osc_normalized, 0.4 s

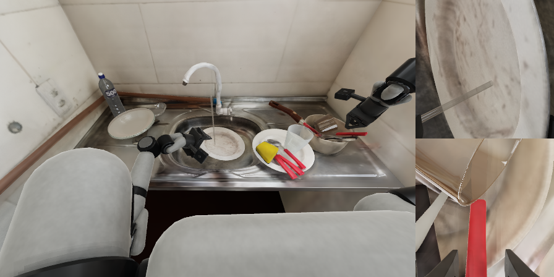R 506 -486 127, 26 -10 -96, 51 -83 23, 27. L 539 66 -1, 39 -67 -62, -32 54 -78, 70. Base. Camera 64 62 523, 70 -1 -72, -2 -100 -1

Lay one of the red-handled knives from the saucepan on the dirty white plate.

[0.015, -0.015, -0.166, -0.013, 0.010, -0.019, 0.41, 0.000, 0.000, 0.000, 0.000, 0.000, 0.000, -0.56, 0.000, 0.000, 0.000]
